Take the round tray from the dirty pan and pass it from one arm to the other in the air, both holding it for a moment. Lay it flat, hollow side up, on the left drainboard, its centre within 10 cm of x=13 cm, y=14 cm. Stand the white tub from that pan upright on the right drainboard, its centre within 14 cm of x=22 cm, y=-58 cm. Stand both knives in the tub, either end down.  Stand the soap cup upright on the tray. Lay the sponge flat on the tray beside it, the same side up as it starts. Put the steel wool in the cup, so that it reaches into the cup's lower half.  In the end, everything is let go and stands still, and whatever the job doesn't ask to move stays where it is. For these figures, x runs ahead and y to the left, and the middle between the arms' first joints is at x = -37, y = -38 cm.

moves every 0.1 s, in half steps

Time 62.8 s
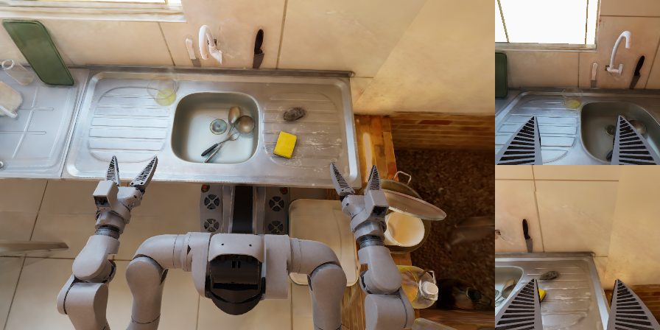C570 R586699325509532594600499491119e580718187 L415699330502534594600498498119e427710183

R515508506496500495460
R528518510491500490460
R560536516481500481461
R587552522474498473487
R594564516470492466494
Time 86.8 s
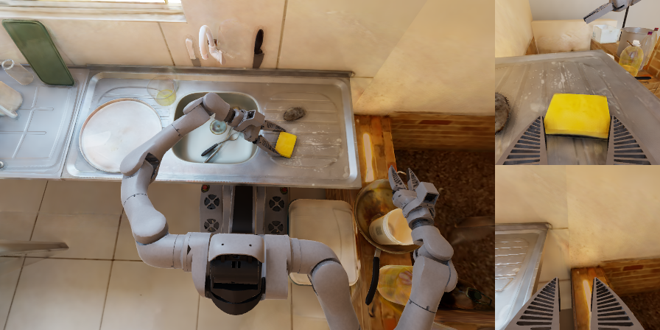C570 R645737334517545588598498482053e591717193 L539759368582554479476500403101e406707328

L500502500500500500505
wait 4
L500480500
L500462500
L480436504501488496500
L460420507502478493500
L423452510503462489500
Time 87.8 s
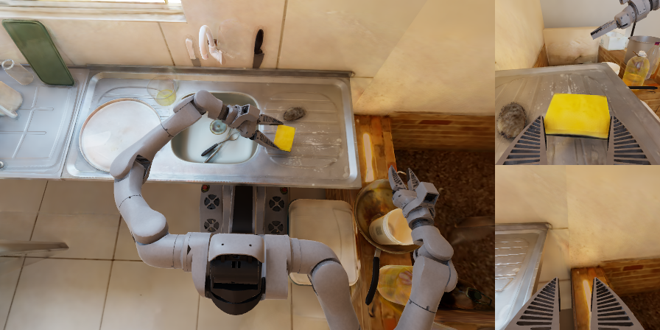C570 R645737334517545588598498482053e591717193 L534744370586549490487503401101e397705322

L399480512503448484500
L388510505501446485500
L394520499500450487500
L406518497498454488500
L414518495499458490500e449468376
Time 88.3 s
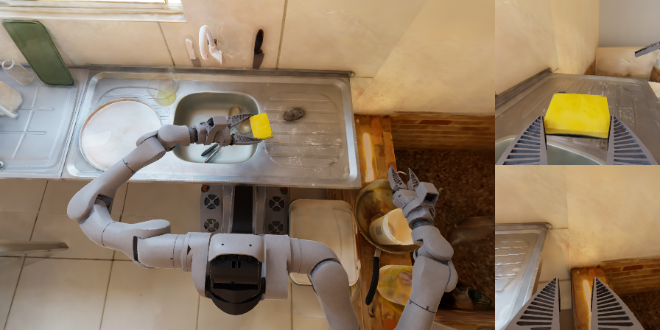C570 R645737334517545588598498482053e591717193 L510737376588535533533506406101e374703290

L430520491498468492500e469476401
L446532482494478494500
L461528485494484496500
L471522488497488497500e495516453
L473516490497490497500e496546451
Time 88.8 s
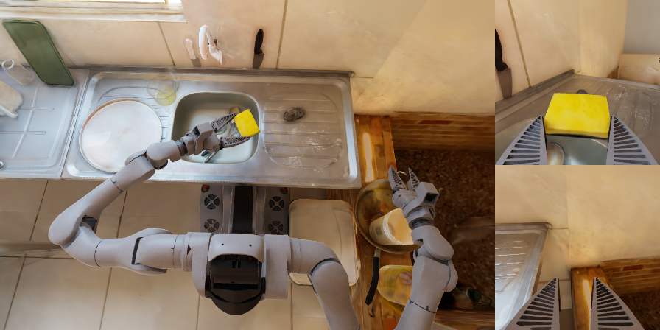C570 R645737334517545588598498482053e591717193 L498737376582530549550504413101e369700272

L470518491494488496500
L441512494496480495500
L413512499498472494500e501552394
L388530493492468494500e509556375
L370522494492466494500
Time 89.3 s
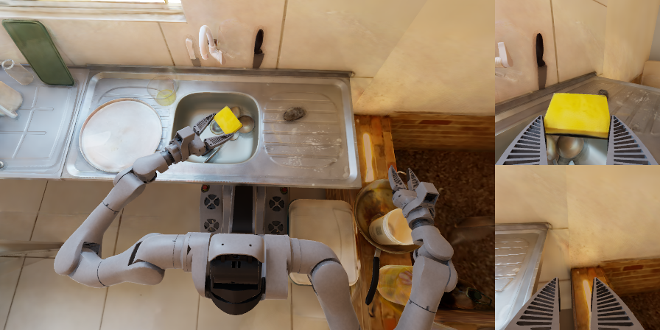C570 R645737334517545588598498482053e591717193 L478735378571526565567501426101e370710251

L365524492491472499500
L365526492490478501500
L363526492489482504500
L359526494487484506500
L357526494488484508500
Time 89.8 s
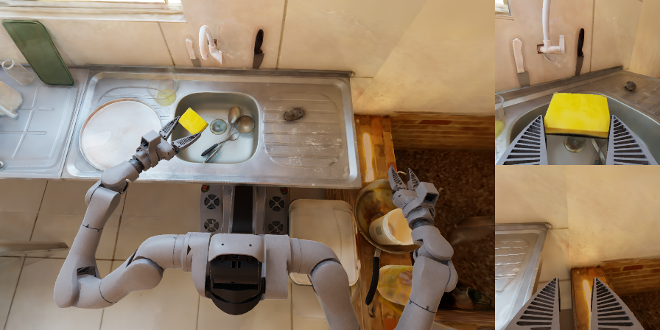C570 R645737334517545588598498482053e591717193 L444737377559532575579498439101e373710231

L360524496490486508500
L360522496489486506500
L358520496489486506500
L358522496490486508500
L358520496488486508500
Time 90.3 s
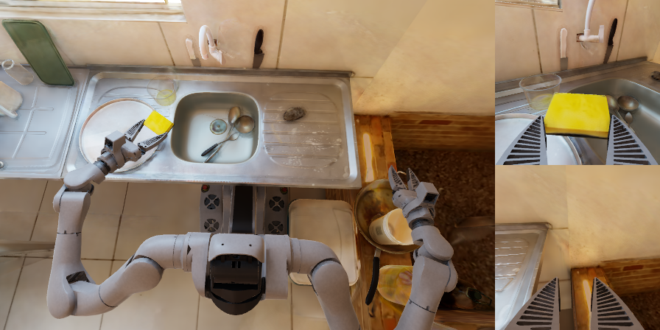C570 R645737334517545588598498482053e591717193 L409740377548540578586497448101e373706226

L358518496488486508500
L358518496490486508500
L360518496490486508500
L360516496490486508500
L360514496490486508500e485460526
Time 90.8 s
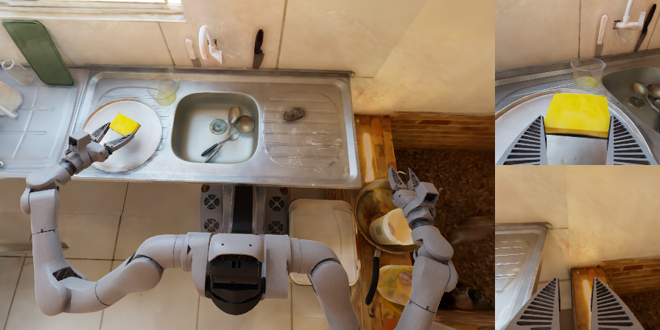C570 R645737334517545588598498482053e591717193 L374743376537548580591498459101e371700229

L358512498490486508500e485458532
L387528508492490507500
L413542516494492506500
L454548521
L483546526
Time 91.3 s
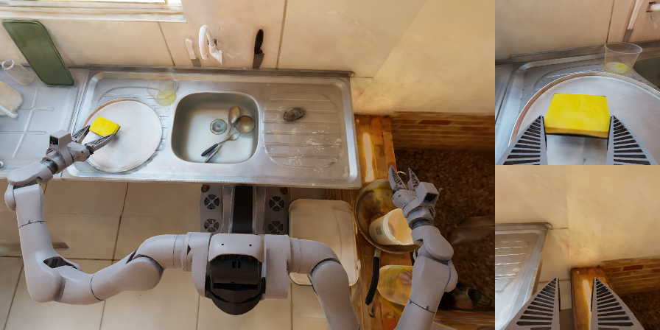C570 R645737334517545588598498482053e591717193 L353751379529554579594499466101e368695237

L495536518
L497520509
L497510503
hold
hold
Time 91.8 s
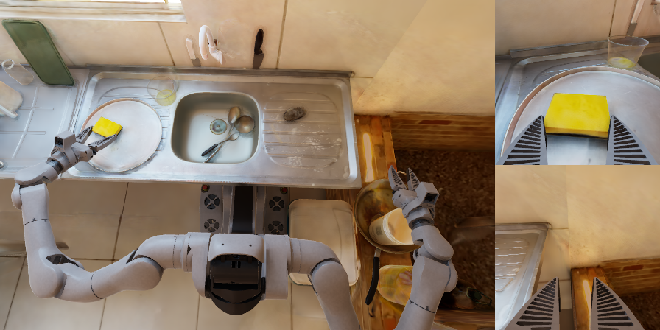C570 R645737334517545588598498482053e591717193 L353757381529554579594499466101e368696239

hold
hold
L500500500500500500520
L500500500500500500520
L500500500500500500513
hold
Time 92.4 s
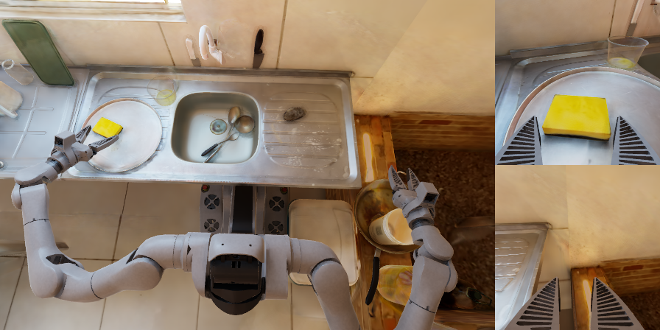C570 R645737334517545588598498482053e591717193 L353757381529554579594499466119e368696239

hold
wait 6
L500482500
L499464498
L503426495
L506400492
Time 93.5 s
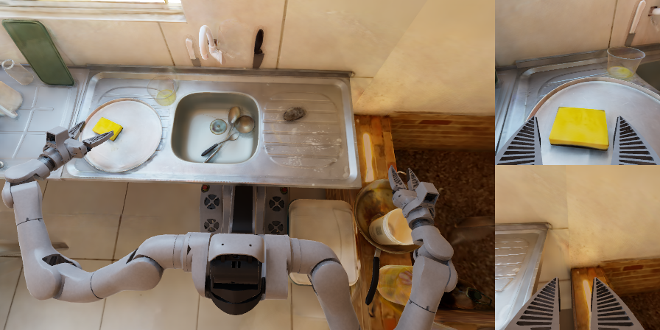C570 R645737334517545588598498482053e591717193 L352744381528553580594500467119e368694239

L533410506498504501460
L558432517499506503460
L593462535499510504460
L615488549500512506470
L628500555502512508478
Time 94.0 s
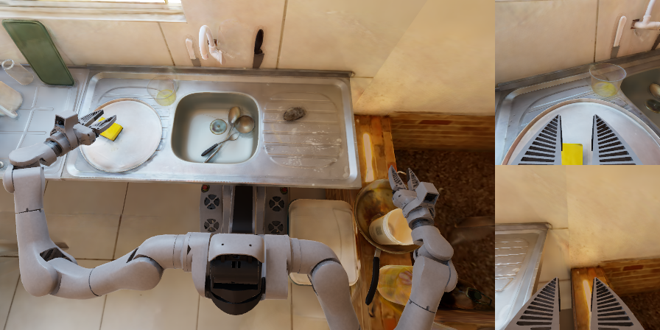C570 R645737334517545588598498482053e591717193 L371733389531554578592504461046e367689242

L628500555502512508495
L628498555502512508500
L628498555502512508500
L628498555502512508500
L628498555502512508500
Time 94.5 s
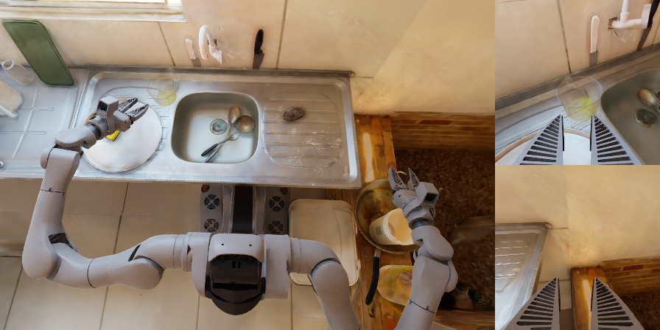C570 R645737334517545588598498482053e591717193 L401735403534555576588511453043e367686253

L613494549504512507500
L598492542504512507500
L568494528501508504500
L546496519
L520498510
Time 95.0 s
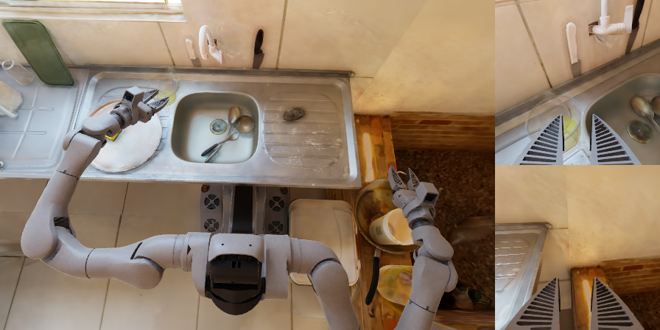C570 R645737334517545588598498482053e591717193 L418734411537555575584515448043e369679264

L508498504
hold
hold
L504498499
L504498499
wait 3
L505504509
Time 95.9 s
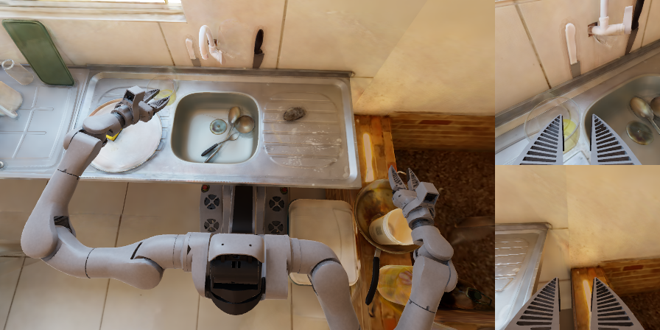C570 R645737334517545588598498482053e591717193 L419734411537555575584514448043e369679265

L510508518
L513506525503500501500
L511476534507500502500
L514474535507502502500
L512472536506500500500
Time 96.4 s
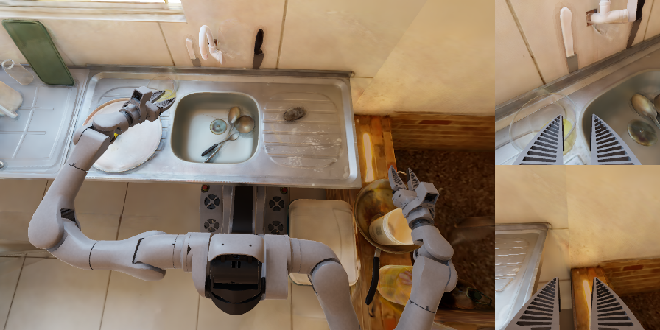C570 R645737334517545588598498482053e591717193 L422741416537557574584513447043e369682271

L512474538506500500500
L514488537506500500500
L512494536508500499500e497530524
L512506530508500499500e497552518
L508524516
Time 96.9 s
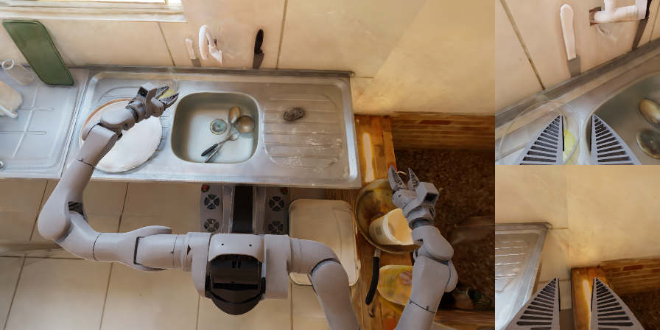C570 R645737334517545588598498482053e591717193 L425745422537554575584515448043e369688277

L507528508
L499516504501500502460e500534506
L497502505501500502460e501526502
L500504500498500501476
L499506498498500501492
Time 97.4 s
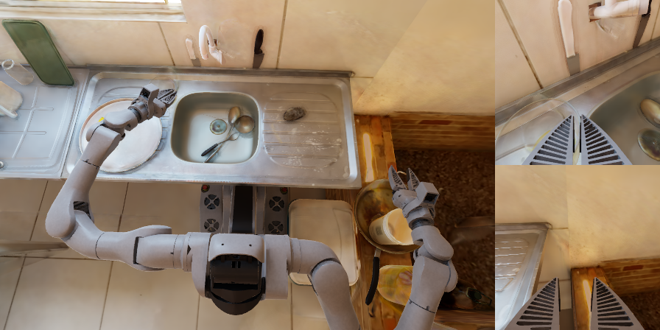C570 R645737334517545588598498482053e591717193 L426747423537554575584515448009e369693278

L497506497499500503492
L497506497499500503492
L497506497
L497506499
L497506499
L497504499
L497504499
L499504498
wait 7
L497486499
L497468499
L498448486e498510488
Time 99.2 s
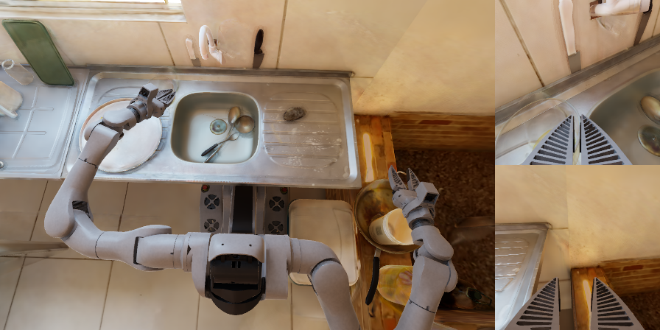C570 R645737334517545588598498482053e591717193 L424744422536556575584516448009e369693277

L498428473e496518474
L491470448501504497492
L486500431
L481530409495504497492
L477530398493504498492e500564416
